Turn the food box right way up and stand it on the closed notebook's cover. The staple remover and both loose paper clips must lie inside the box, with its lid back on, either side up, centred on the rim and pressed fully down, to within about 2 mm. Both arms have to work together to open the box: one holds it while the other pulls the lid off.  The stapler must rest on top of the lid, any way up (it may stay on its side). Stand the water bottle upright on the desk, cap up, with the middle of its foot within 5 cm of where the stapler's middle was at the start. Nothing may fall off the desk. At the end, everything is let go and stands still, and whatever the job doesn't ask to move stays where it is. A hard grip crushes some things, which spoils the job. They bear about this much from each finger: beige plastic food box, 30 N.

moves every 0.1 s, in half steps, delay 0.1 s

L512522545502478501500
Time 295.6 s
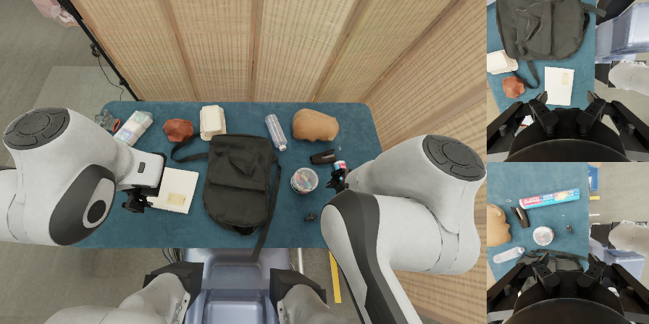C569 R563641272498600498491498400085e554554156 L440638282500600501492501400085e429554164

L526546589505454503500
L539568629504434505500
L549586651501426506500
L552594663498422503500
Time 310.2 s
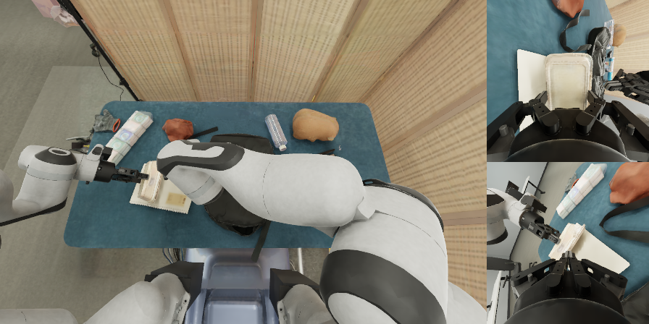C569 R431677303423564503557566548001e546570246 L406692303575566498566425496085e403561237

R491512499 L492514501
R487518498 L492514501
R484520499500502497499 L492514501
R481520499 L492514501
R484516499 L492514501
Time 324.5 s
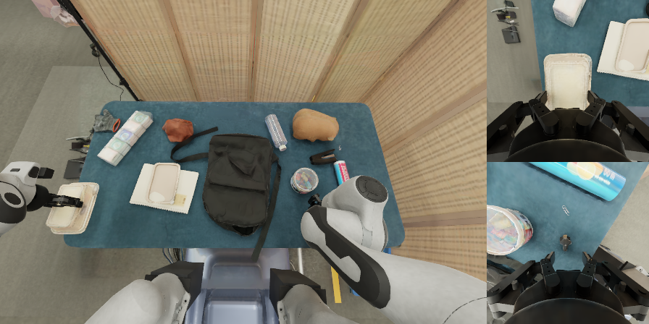C569 R571692266497599489541491409060e559546193 L354671275497600499600503499085e427546204

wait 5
R510516510500494500500
R522534518503488500500
R525554517503488500500
R524570512502488501500
R521572505496492502500
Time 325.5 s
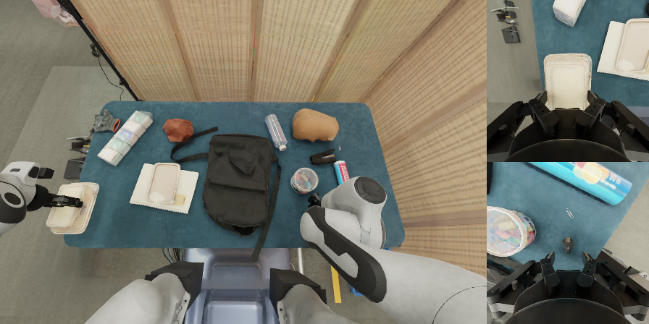C569 R572695268498600492544493410060e560546196 L354671275497600499600503499085e427546205

R516570501496494502500
R512550504
R510532507
R509518508
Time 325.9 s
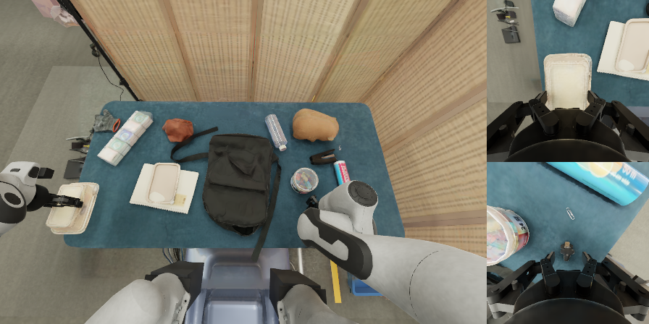C569 R573703267499600491546492412060e561548206 L354671275497600499600503499085e427546205

R508510510
R508508510
R505508506
R503508502
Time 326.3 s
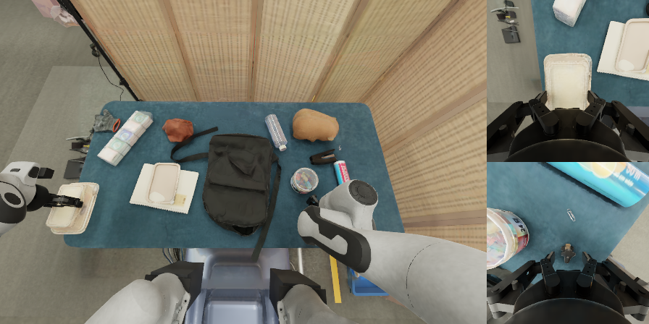C569 R574703268498600491546493412060e561548208 L354671275497600499600503499085e427546205

R500506500
R497504500
hold
hold
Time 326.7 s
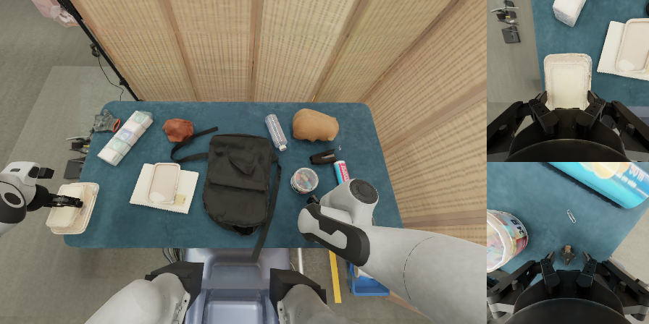C569 R575705268498599490547492412060e561549210 L354671275497600499600503499085e427546205

hold
hold
R501498498500500500460
R500498500500500500460
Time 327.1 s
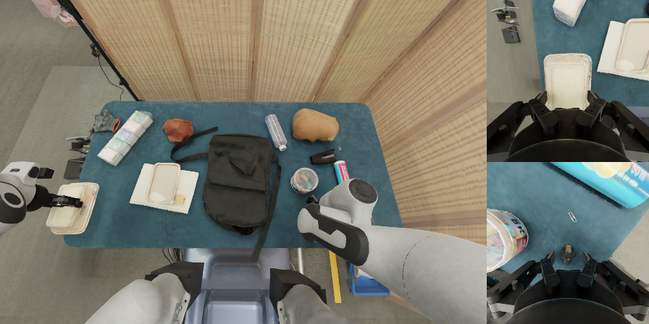C569 R574705268498599490547492412059e561549210 L354671275497600499600503499085e427546205

R498498499500500500460
R498498499500500500460
R498498499500500500461
R498498499500500500469
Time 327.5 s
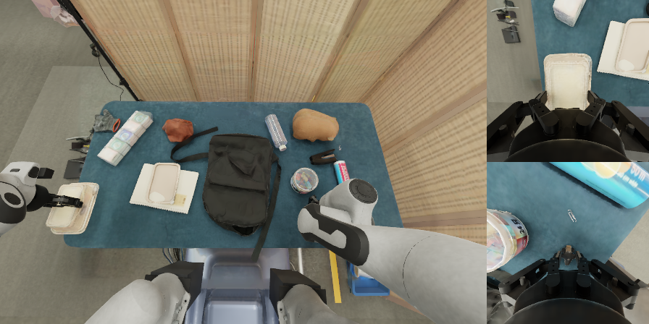C569 R574705268498600490547492412031e561549210 L354671275497600499600503499085e427546205

R498498499500500500469
R498498499500500500469
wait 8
R493462500
R486428500
R462382505500498500490
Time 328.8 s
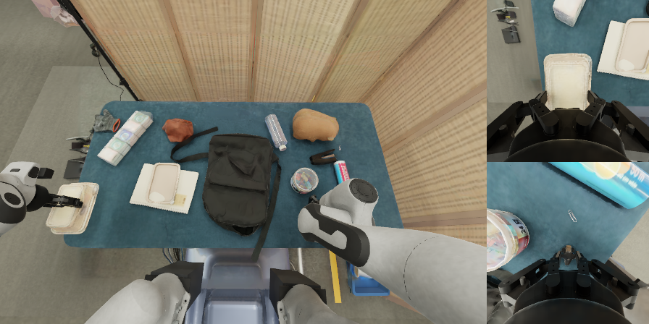C569 R574703269498599490547493412031e561548207 L354671275497600499600503499085e427546205

R442348510501494498490
R399358520504484498490
R368382525507476497490
R341426526507470497490
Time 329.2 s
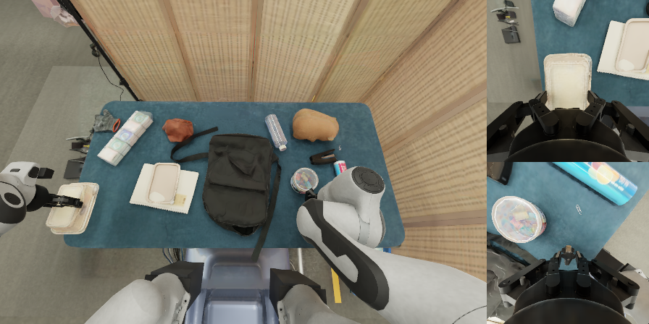C569 R564685272497600491552494415031e559546190 L354671275497600499600503499085e427546205

R328462527504466498490
R324486529501466498490
R325496534501466498490
R325500541500466500490
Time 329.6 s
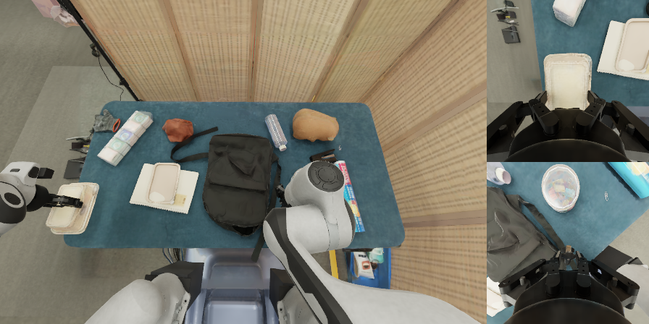C569 R538677275499600497568498426031e557547183 L354671275497600499600503499085e427546205

R322504549500466500490
R320510555500466500490
R316514557500466500490
R315520559499466502490
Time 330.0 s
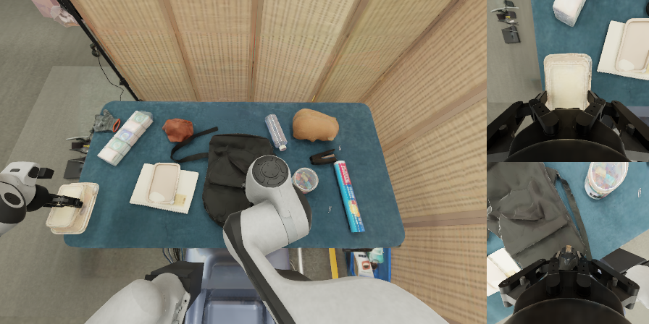C569 R511674279500600499581499442031e553546191 L354671275497600499600503499085e427546205

R314522561500464500490
R315526563498464499490
R315528566500464497490
R315530566498464496490
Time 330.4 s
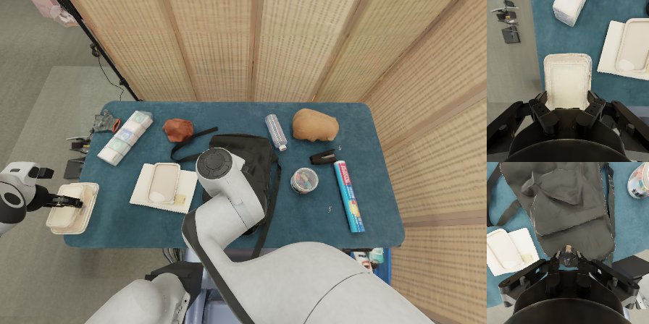C569 R484674285499600501591502459031e545548204 L354671275497600499600503499085e427546205

R316530565498464496490
R315532563495464497490
R315532563496464495490
R316536565496464495490
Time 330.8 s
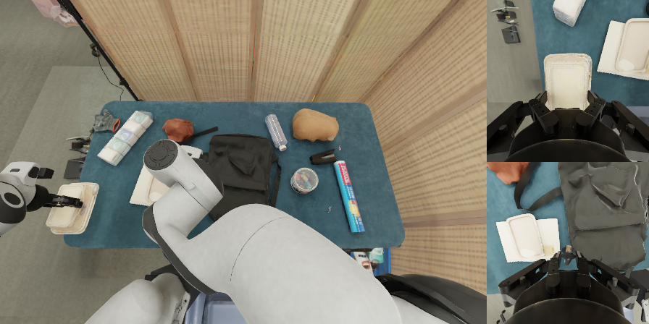C569 R456675290498600502598502479031e534555219 L354671275497600499600503499085e427546205

R318542566496462495490
R339558563496468495490
R357572561496472495490
R396596555496482495490
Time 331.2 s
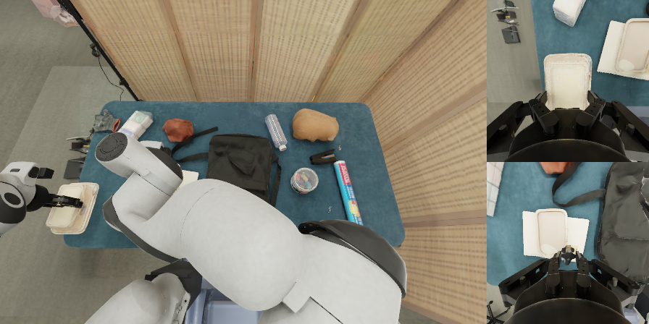C569 R431678295498600501600502496031e522567231 L354671275497600499600503499085e427546205

R424610550498488496490
R453606543498494496490
R469592537
R480564535
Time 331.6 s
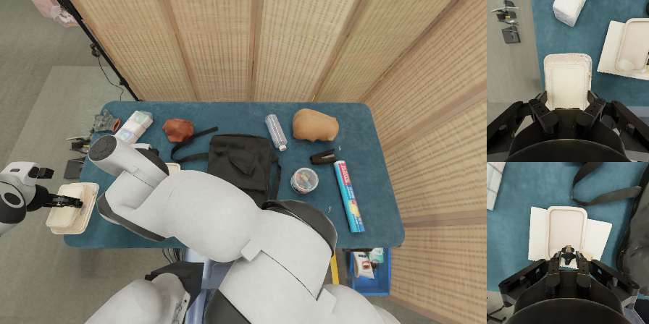C569 R420691298499600499600501502031e513579239 L354671275497600499600503499085e427546205

R487542532
R491530530
R495524528
R497522525
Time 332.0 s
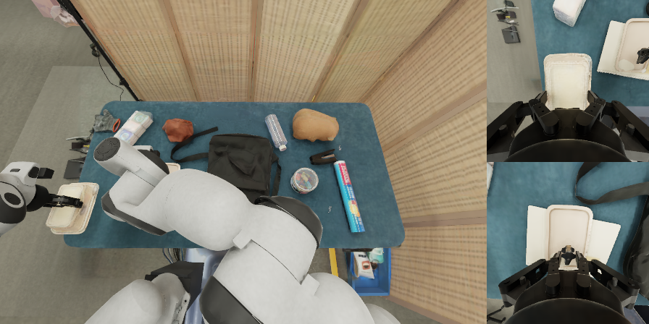C569 R418696299499600498600501502031e510584241 L354671275497600499600503499085e427546205

R498522523
R498520523
R498520523
R498520523
R498518520
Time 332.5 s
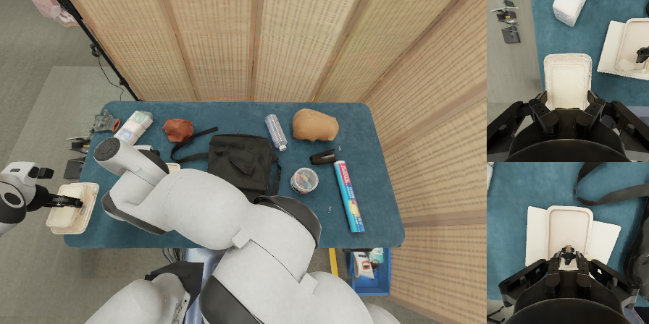C569 R418697300500600499600500502031e510585242 L354672275497600499600503499085e427546205

R497514515
R497506508
R496500502
R497496500
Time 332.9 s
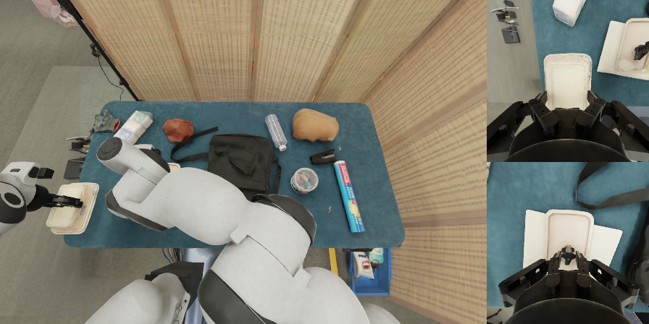C569 R418699302500600499600500503031e509587243 L354672275497600499600503499085e427546205

R498494499
R501496498
R504498498
R504500498
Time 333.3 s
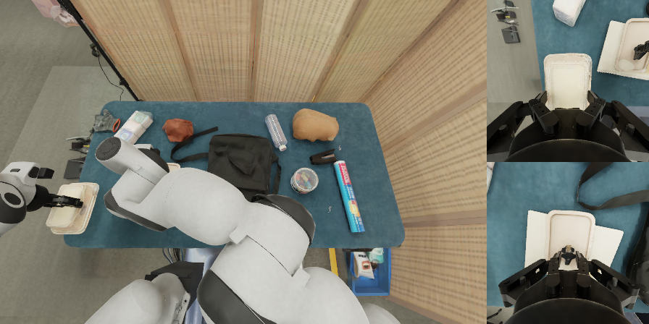C569 R417699302500600500600500503031e509587243 L354671275497600499600503499085e427546205

R504500498
R504500498
R504500498
R504498498
R504498498
R504498498
R504498498
R504498498
R504498498
R504498498
R504498498
R504498498
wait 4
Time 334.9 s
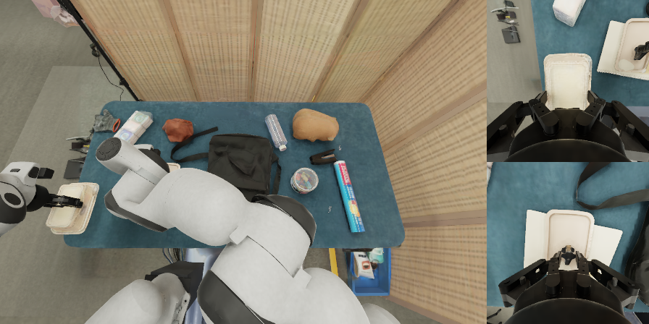C569 R418699302500600500600500503031e509587243 L354671275497600499600503499085e427546204

hold
hold
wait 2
R497500500500500500529
R497500500500500500529
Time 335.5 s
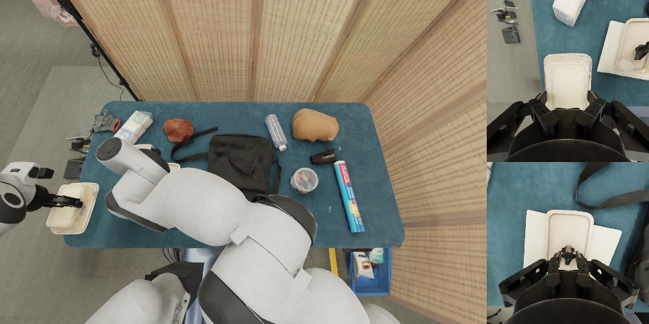C569 R418699302500600500600500503031e509587243 L354671275497600499600503499085e427546204

R497500500500500500529
R497500500500500500522
R497500500500500500514
R497500500500500500505
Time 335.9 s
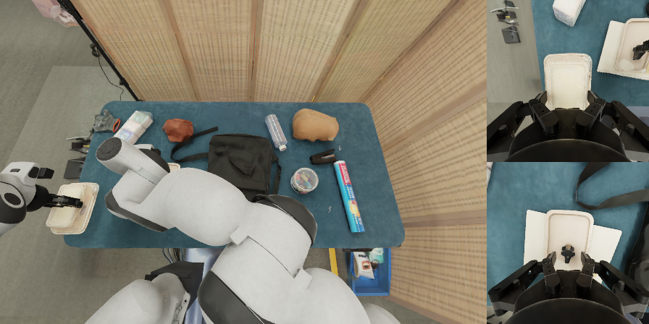C569 R418699302500600500600500503058e509587243 L354671275497600499600503499085e427546204

hold
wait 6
R498464499
R498430499
R535396492
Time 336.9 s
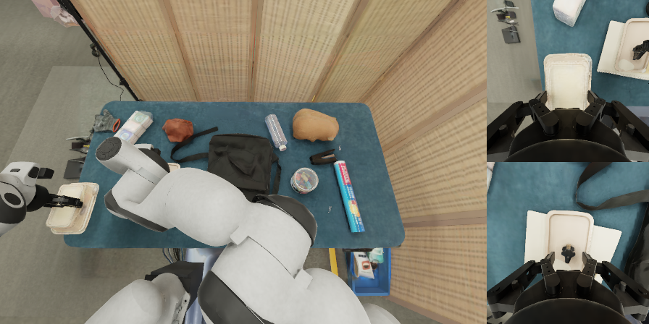C569 R417697302500600500600500503060e510586242 L354671275497600499600503499085e427546204

R573374483497504498500
R634396469495508497460
R682430456492512497460
R713464443492516497461
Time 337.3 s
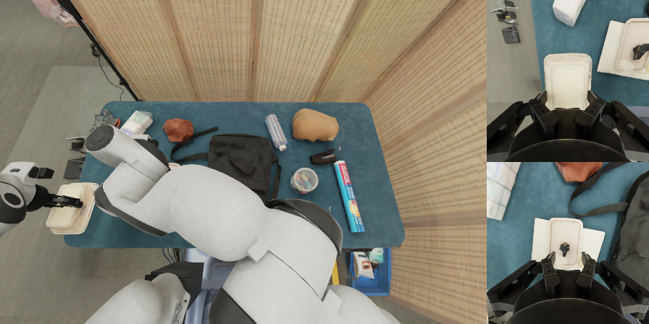C569 R424682304499600502600501501053e516576238 L354671275497600499600503499085e427546204

R722486437494518498470
R722494433497518500478
R716494431499518502487
R713490432499518502500
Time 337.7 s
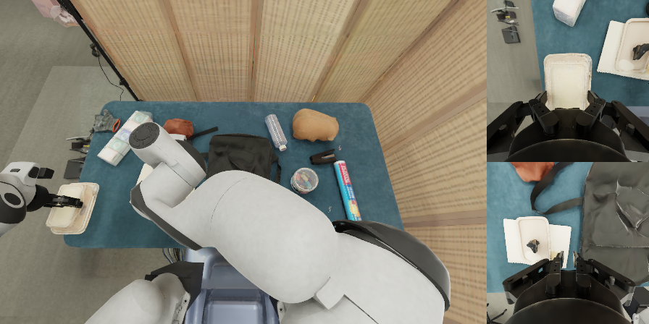C569 R454679300501600500600499492019e531561229 L354671275497600499600503499085e427546204

R709488434500518500500
R709488438502518501500
R706490441502518501500
R705492443503520502500
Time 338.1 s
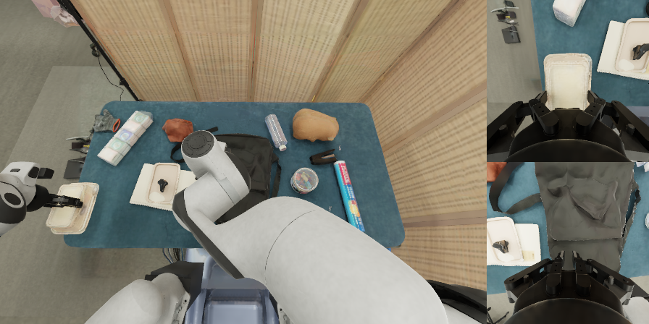C569 R483678294501600499599498484017e542552215 L354671275497600499600503499085e427546204

R703494444502520504500
R700496444502520504500
R697498445502520504500
R696500446502520504500
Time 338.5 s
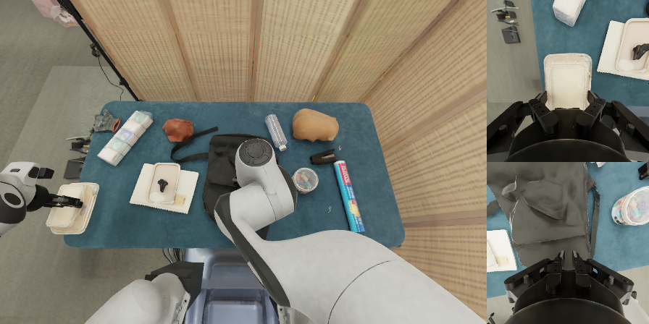C569 R513677289502600499597498474017e550547201 L354671275497600499600503499085e427546204

R691502446502518504500
R689504446502518504500
R686506449503518502500
R687506452503518502500
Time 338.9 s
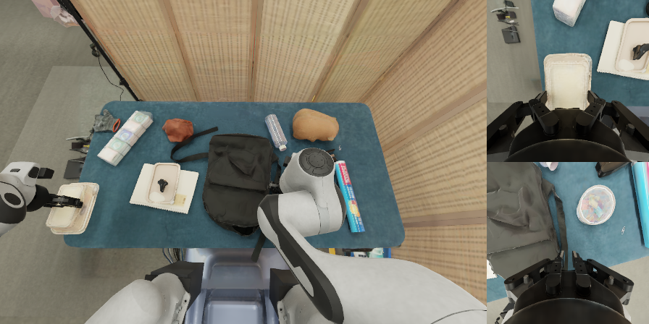C569 R542678283501600498594499465017e555546190 L354671275497600499600503499085e427546204

R687508452504518501500
R680518455503516500500
R672526456503514500500
R644550461501512498500
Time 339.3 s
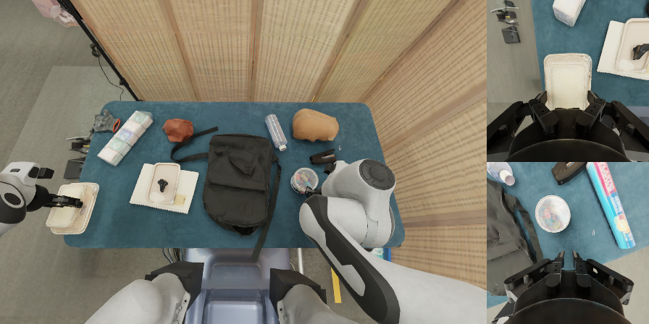C569 R571679278500600499590500456017e558546185 L354671275497600499600503499085e427546204

R618570467500508500500
R580598476
R554616482
R534612487
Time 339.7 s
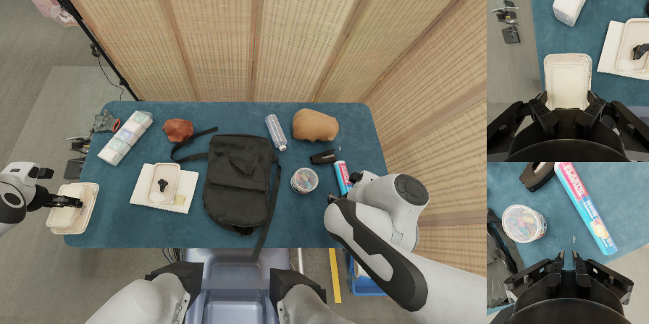C569 R589686274500600502588501452017e561546191 L354671275497600499600503499085e427546204

R524600490
R515568493
R511540498
R508520503
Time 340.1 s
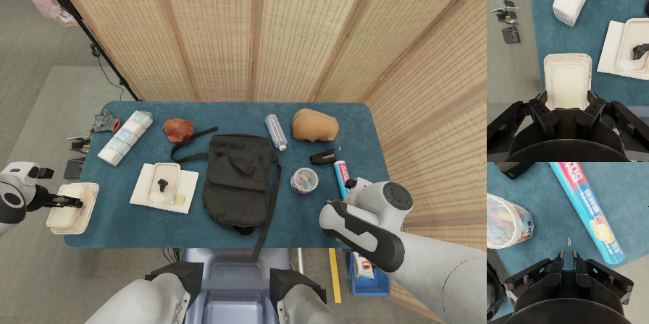C569 R592699272500600500588500452017e564548205 L354671275497600499600503499085e427546204

R505508503
R503506502
R502506501
R503506500
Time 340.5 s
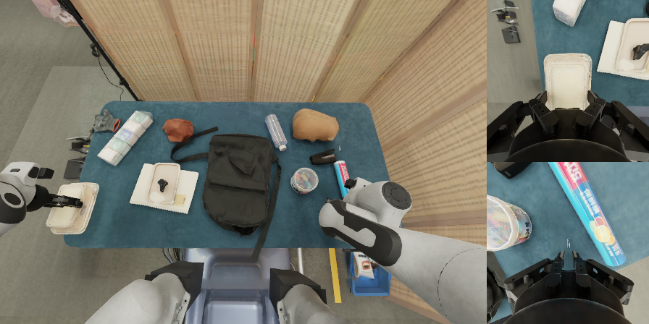C569 R592699273500600500588500452017e564548207 L354671275497600499600503499085e427546204

R503506500
R500506500
R500504500
hold
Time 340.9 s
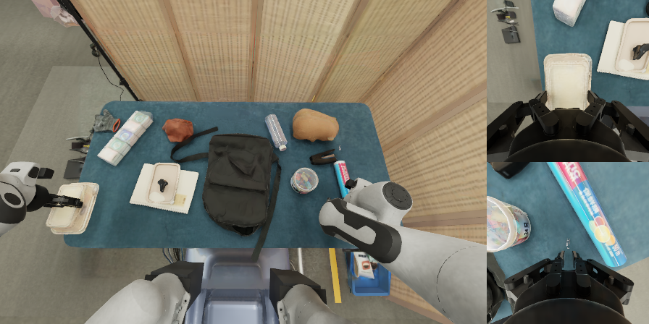C569 R593700272500600500588500452017e564548208 L354671275497600499600503499085e427546204

hold
hold
hold
R507510515
R515522530500496500500
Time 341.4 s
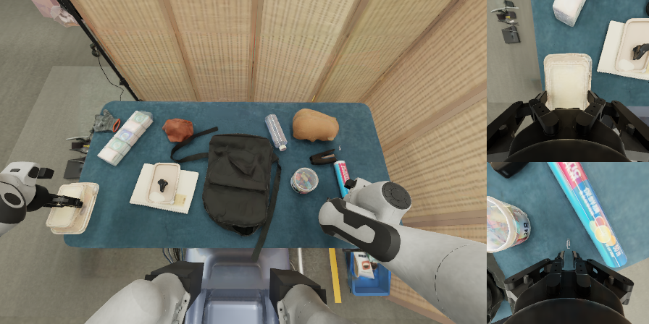C569 R593700273500600500588500452017e565549209 L354671275497600500600503499085e427546204

R514536529
R511548522
R504542512
R498530506
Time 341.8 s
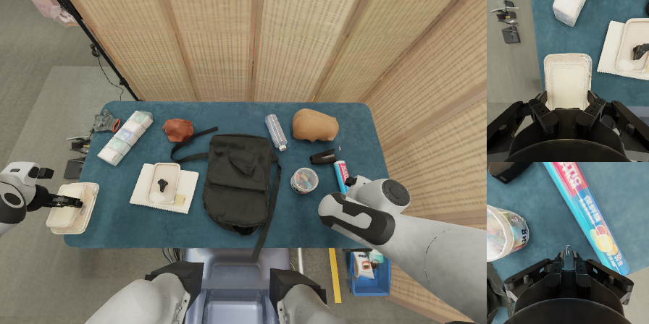C569 R595704276500600500588500453017e565550215 L354671275497600500600503499085e427546204

R497514505
R495504507
R495498504
R496498502
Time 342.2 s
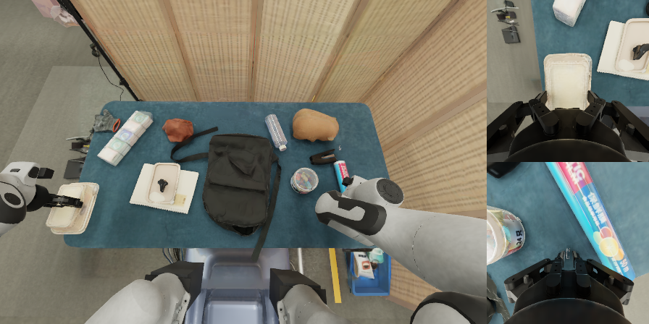C569 R595707277500600499589500454017e566552219 L354671275497600500600503499085e427546204

R500498497
R502498497
R502498497
R502498497
